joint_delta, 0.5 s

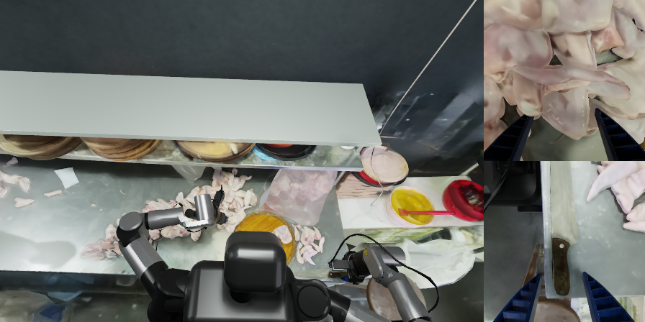R joints 69 -77 -55 -126 81 -71 1, 137 -438 76, 1 18 -98, 100 1 1, 45. L joints -66 59 -63 -121 -119 -79 -152, 375 119 46, 29 -11 -95, -27 -96 4, 68. Camera -97 18 1280, 55 -1 -84, 2 -100 2

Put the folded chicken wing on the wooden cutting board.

R500500500500500500500501 L499492483516488514501499
